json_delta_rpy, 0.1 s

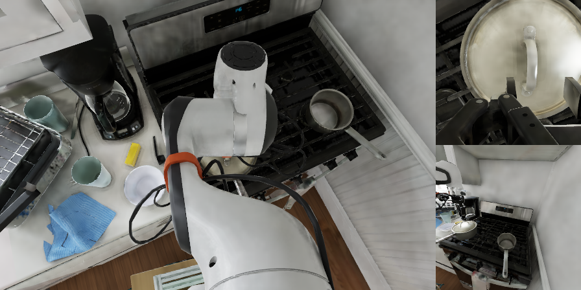R 392 -78 235, -1 0 -100, 25 97 0, 49. Camera 152 30 894, 33 -11 -94, -24 -97 2

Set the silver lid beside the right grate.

{"arm": {"position": {"x": -0.2, "y": -0.1, "z": -9.6}}}
